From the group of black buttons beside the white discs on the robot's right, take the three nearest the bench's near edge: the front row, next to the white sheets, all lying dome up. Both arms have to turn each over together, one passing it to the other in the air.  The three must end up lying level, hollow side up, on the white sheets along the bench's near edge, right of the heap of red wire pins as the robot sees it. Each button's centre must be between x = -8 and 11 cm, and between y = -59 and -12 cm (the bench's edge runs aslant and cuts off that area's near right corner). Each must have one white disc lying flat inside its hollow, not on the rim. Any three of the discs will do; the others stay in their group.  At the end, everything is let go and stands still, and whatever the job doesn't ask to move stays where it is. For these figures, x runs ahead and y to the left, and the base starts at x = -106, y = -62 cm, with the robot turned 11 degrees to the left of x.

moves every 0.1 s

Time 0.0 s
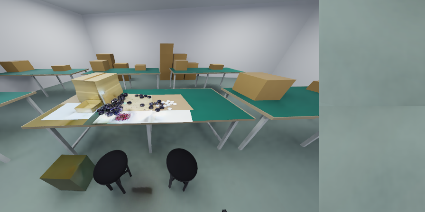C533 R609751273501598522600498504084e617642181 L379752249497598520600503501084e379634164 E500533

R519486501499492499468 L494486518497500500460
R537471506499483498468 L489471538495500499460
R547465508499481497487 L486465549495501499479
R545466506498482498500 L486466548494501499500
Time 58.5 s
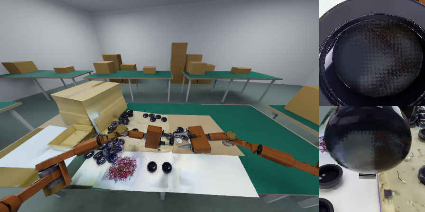C532 R527618338403522506507501600079e667597285 L519619337598517492517401502062e376612299 E500533

R513506502501499488500 L502507496501499510500
R513505503501500488500 L503506495502500509500
R513505503500500488500 L503506495502500509500
R513506503500499488500 L503506496501500509500
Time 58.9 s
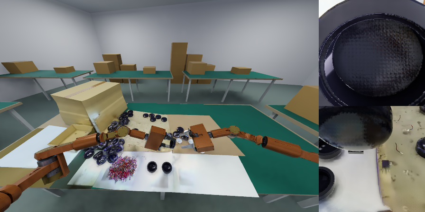C532 R533621338409541505506501600079e670584290 L521623334594533493533406501062e375601306 E500533

R512506503501499489500 L503506496501500509500
R512506503500499489500 L503506495501500509500
R512506503500499488500 L503506495501500509500
R512505504501500489500 L504506496501500509500
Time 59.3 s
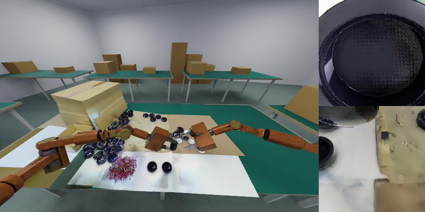C532 R538624339417556504505500600079e670576293 L522626333589545494545411501062e377592311 E500533

R512505503500500490500 L504506495501500509500
R512506502500499490500 L504506495501500509500
R512506503500499491500 L504506494501500509500
R512506503500500491500 L503506495501500509500
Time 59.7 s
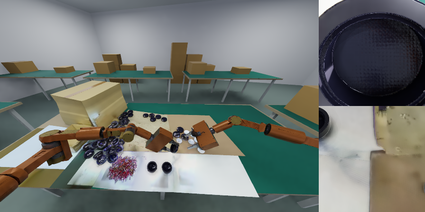C532 R544627340426567504505500600079e670571295 L523629331582557495557418501062e382585315 E500533

R512506502500500491500 L504507494501500509500
R512506502500499491495 L504507494501500510500
R512506502500499491495 L504506494501500510500
R512506503500499491500 L504506495501500509500
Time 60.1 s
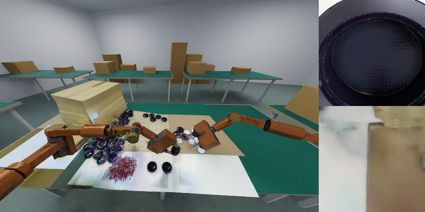C532 R549630341436577503504500600074e668568297 L525632328573568495568427500062e388579318 E500533

R512506503500500491500 L504507495501500509500
R512506502500500491500 L504506494501500509500
R512506502500499491500 L504506494500500509500
R512506503500499491495 L504507494500500509500
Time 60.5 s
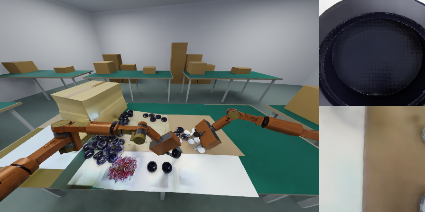C532 R554632342447585502503499600073e666565300 L526635326563578496578437500062e397574319 E500533

R512506503500500491495 L504507494501500509500
R512506502499500491500 L504506494501500509500
R511507502499499491500 L504506495500500509500
R511507502500499491500 L504507494500500509500
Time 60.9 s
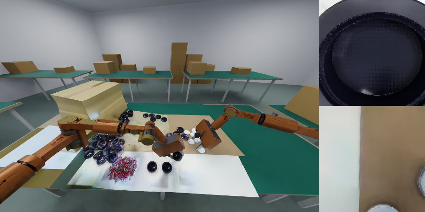C532 R559635343459591501502500600070e663564302 L528638323552585496586448500062e406570320 E500533

R511506502500500491500 L504507494500500509500
R512506502500500491495 L504507494501500509500
R512506502500499491495 L504506494501500509500
R512506502500499491500 L504506494500500509500
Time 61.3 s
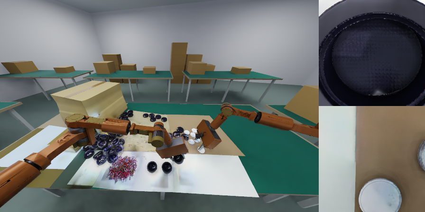C532 R564638344470596501502500600066e661563305 L529641321541591497591459500062e415566319 E500533

R512506502499500491500 L504507494500500509500
R512506502499500491500 L504507494500500509500
R511506502500499491500 L504506494500500509500
R506504502500499495500 L503504496501500505500
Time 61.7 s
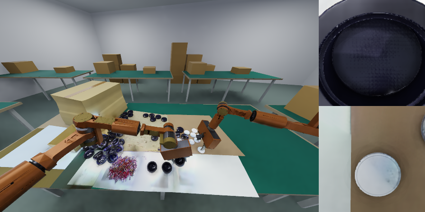C532 R569641344484599500501500600065e657562307 L530644319529596497596471501062e426563317 E500533

R505503502500500496495 L503503496501500505500
R508504501500500494495 L502505496500499506500
R507504501500500494500 L502504495500500506500
R506504501500500495500 L502504495500500505500
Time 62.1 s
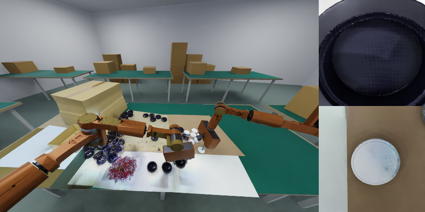C532 R572642345492600500501500600061e654561309 L531646317520598498598480501062e433562314 E500533

R506505501499499495500 L502504497500500505500
R506505501499499495500 L502504497500500505500
R505504500500500495500 L502503497500500504500
R503504500 L502503497500500504500
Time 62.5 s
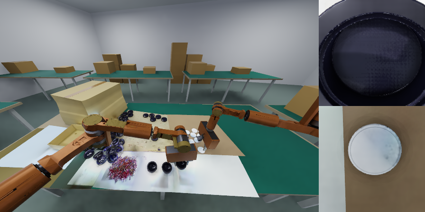C532 R575644346499600499501501600061e652561310 L532647316514599498599486501062e439561312 E500533

R501504500 L501503497500500504500
R501504500 L501503497500500503500
R502504500 L501502498500500503500
R502504500 L501502498
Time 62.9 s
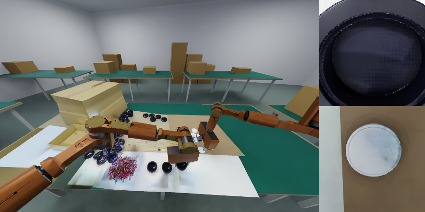C532 R575645346499600500501500600061e651562310 L533648315509600498600491501062e443561309 E500533

R501504500500500499500 L501502498500500502500
R501503500e497497502 L500502499
R501502500 L501502498500500502500
R500502500 L501501498
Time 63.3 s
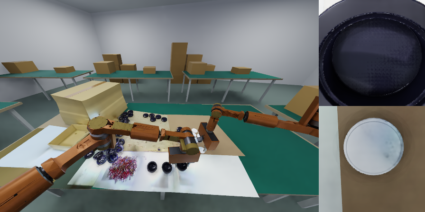C532 R576647346500600500501500600061e651561310 L533649315507600498600493501062e446561308 E500533

R499503500 L501501498500500502500
R499503500
R500502500 L500502498500500502500
R500502500 L500502499
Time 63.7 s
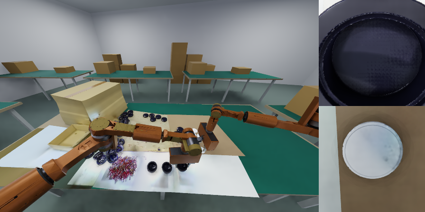C532 R576647346500600500501500600061e651562311 L533649314504600498600496502062e448561307 E500533

R500503499 L501501498500500502500
R500503499 L500501499
R500503500 L500502498500500502500
R500503500 L500502499
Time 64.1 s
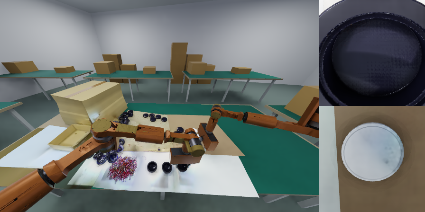C532 R576649346500600500501500600061e651562311 L533649314502600498600498502062e450561305 E500533

R500503500 L501501498500500502500
hold
hold
hold
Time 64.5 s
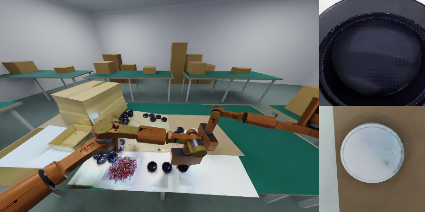C532 R576649346500600500501500600061e651563311 L534650314500600498600500502062e452562304 E500533

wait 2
R503505500 L500505500
R505510500 L500510500
R504513499 L500511501
R502514499 L500512499
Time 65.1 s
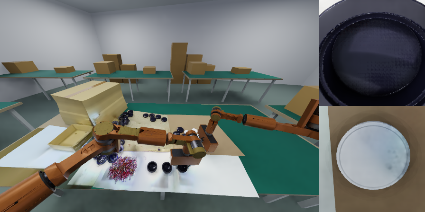C532 R576652346500600500501500600061e651564310 L533652314500600499600500502062e452563304 E500533

R501514500 L500510499
R501513500 L500509500
R500510500 L500508500
R500507499 L500506500
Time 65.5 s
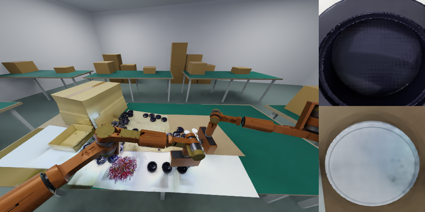C532 R577657346500600500501500600061e651566310 L533656314500600499600500502062e452565303 E500533

R500504499500500500478 L500503500500500500514
R500501500500500500478 L500501500500500500514
R500500500500500500492 L500500499500500500505
R500500500500500500494
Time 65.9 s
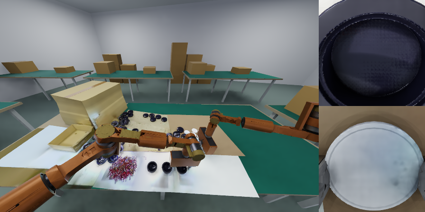C532 R577658346500600500501500600044e651566310 L533657314500600499600500502076e452566303 E500533

R500500500500500500495
R500500500500500500495
R500476500500500500505 L500476500
R500451500 L500451500
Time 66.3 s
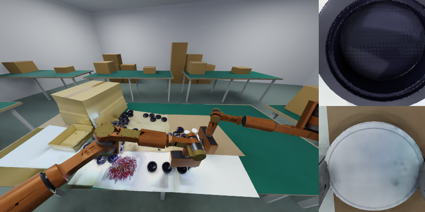C533 R581656346501600499498501600044e656568312 L538654312499600498600501503076e457567301 E500533

R499465502 L501465502
R500490501 L500490502
hold
hold
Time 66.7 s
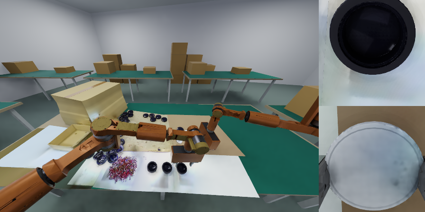C532 R577646346500600500501500600044e652561310 L534644314500600499600500501076e450559305 E500533

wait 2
L494498499498500500500e495501504
L479491498494499501500e480503512
L458482499488497502500e461505522
L439470500484496502500e443507528
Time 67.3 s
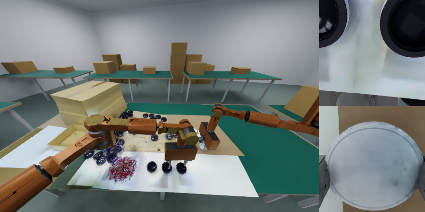C532 R577646346500600500501500600044e652561310 L521639313498599486600503503076e439560311 E500533

L423458503483497501500e426509530
L410449505484498500500e414511526
L400443508487499499500e407512519
L392442510491500498500e404512510
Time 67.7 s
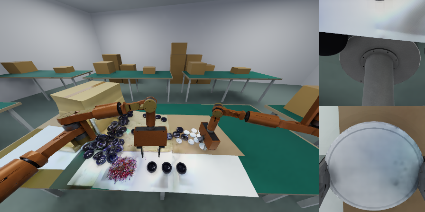C532 R577646346500600500501500600044e652561310 L482616314498594466600503504076e404564320 E500533

L389447509495500498500e406511500
L394455506498500498500e414510492
L407464503501500499500e428507488
L428475500502500500500e446505488
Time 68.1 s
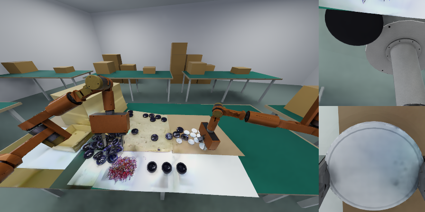C532 R577646346500600500501500600044e652561310 L440598316500593464600501503076e372568318 E500533

L457486499e468503491
L484495499e488501496
L497499500
hold
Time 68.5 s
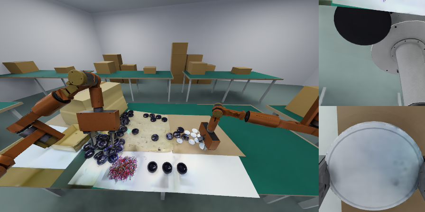C532 R577646346500600500501500600044e651561311 L433595316500593465600501503076e365568316 E500533

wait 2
R489502495499499500500e492503504
R461504480499497500500e473508513
R431506461499495499500e452513521
R415505445500494500500e436515523
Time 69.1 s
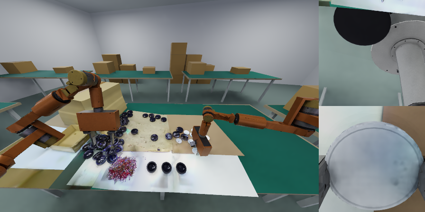C532 R557648335501600499498501600044e638564316 L433595316500593464600501503076e365568316 E500533

R416502439500493501500e432515519
R433500444500493500500e440512513
R458500462501496500500e459508507
R484500484e484503502
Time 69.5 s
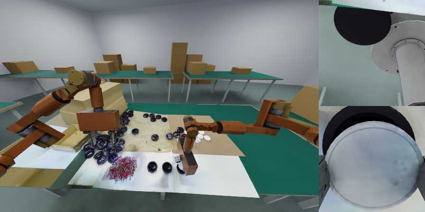C532 R534648315500600500491500600044e618569321 L433595316500593464600501503076e365568316 E500533

R497500497
hold
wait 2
R501505500e500503499
R501513499e500507498
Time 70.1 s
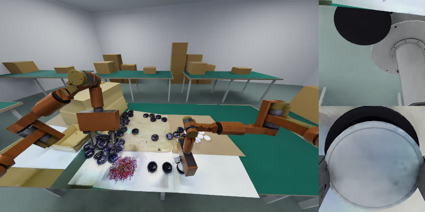C532 R534649315500600500491500600044e617569321 L433595316500593464600501503076e365568316 E500533

R500515498e500508498
R500508499e500505499
hold
hold
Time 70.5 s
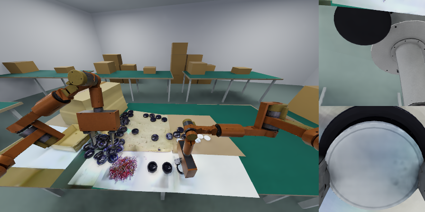C532 R534652315501600500491500600044e617571320 L433595316500593464600501503076e365568316 E500533

hold
hold
R500500500500500500514
R500500500500500500513
hold
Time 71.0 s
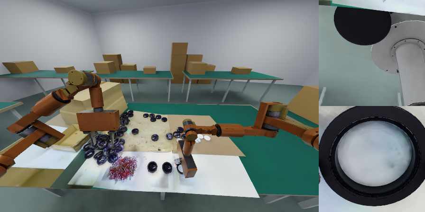C532 R534652315501600500491500600057e617571320 L433595316500593464600501503076e365568316 E500533

hold
hold
hold
R494477499
R488454498
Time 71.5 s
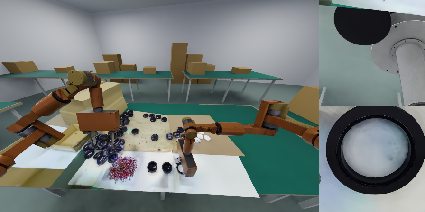C532 R533646314501600499491501600057e616569321 L433595316500593464600501503076e365568316 E500533

R490468500
R498492500
hold
hold
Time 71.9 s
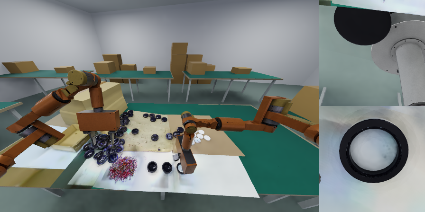C532 R531641314500600500491500600057e615565322 L433595316500593464600501503076e365568316 E500533

hold
R503502511499502500500e504500499
R513507541499509500500e515501498
R531512574500517500500e527502495
R552516593500522500500e535501493
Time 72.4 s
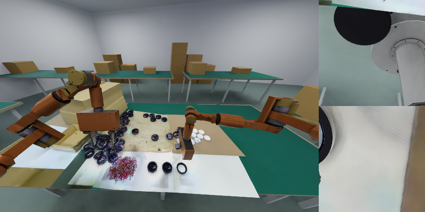C532 R540645336500600499507501600057e621566320 L433595316500593464600501503076e365568316 E500533

R568517594500523500500e536500492
R570514577500519500500e531500492
R550509547500512500500e520500494
R522503517500506500500e508500497
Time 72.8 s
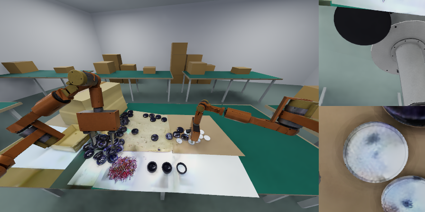C532 R563650363500600499530501595057e633566318 L433595316500593464600501503076e365568316 E500533

R503500502
R499500500
hold
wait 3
R501506499
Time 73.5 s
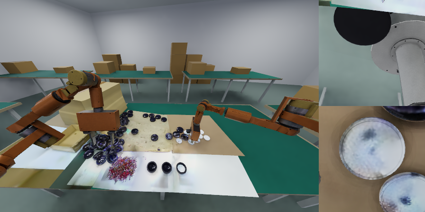C532 R563650363500600499530501595057e633566318 L433595316500593464600501503076e365568316 E500533

R502511498
R502513499
R501513500
R500513500
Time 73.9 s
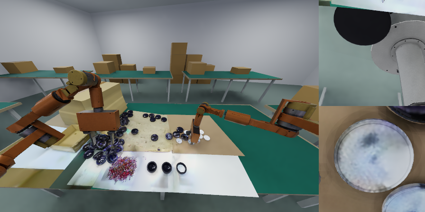C532 R563655363500600499531501595057e633568317 L433595316500593464600501503076e365568316 E500533

R500513499
R500510500
R500507500
R500503500500500499481
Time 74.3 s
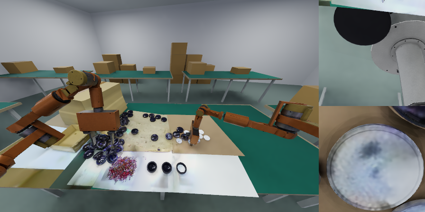C532 R563658363500600499531501595057e632570317 L433595316500593464600501503076e365568316 E500533

R500501500500500500481
R500500500500499500494
R500500500500500500495
R500500500500500500494
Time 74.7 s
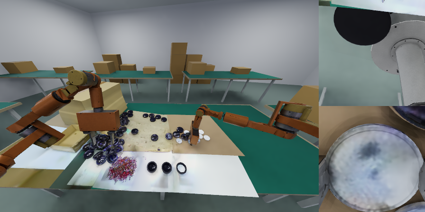C532 R563659363500600499530501595044e632570317 L433595316500593464600501503076e365568316 E500533

R500500500500500500504
R500476500
R500451500
R499465502
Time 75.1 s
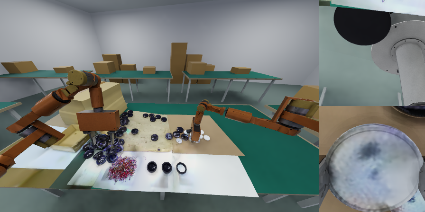C532 R563648363500600499530501595044e633565318 L433595316500593464600501503076e365568316 E500533

R500490501
hold
hold
hold
R481502489500497500500e489503503
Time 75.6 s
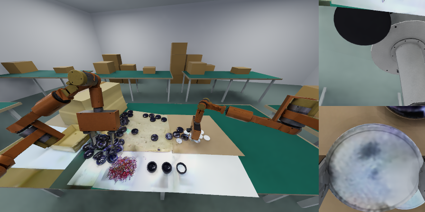C532 R563646363500600499530501595044e633564318 L433595316500593464600501503076e365568316 E500533

R436506459499491499500e461509509
R393507422499484499500e430514513
R379505396500480500500e414516509
R399501396501481501500e420513502
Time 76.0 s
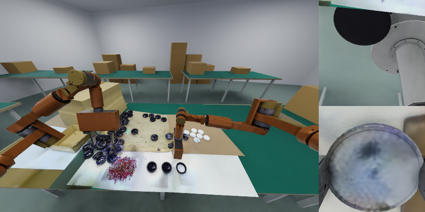C532 R521648329501600499509501600044e607569321 L433595316500593464600501503076e365568316 E500533

R438498426501487501500e446508498
R476499469500494501500e478503498
R496500495
hold
